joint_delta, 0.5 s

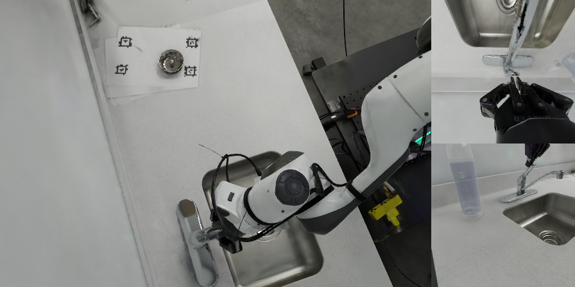R joints 9 20 1 -105 -11 153 20, 739 117 165, 46 0 -89, 3 100 1, 12. Camera 762 191 1193, -11 -27 -96, -93 38 0

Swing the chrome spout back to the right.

R515421484416465528535499
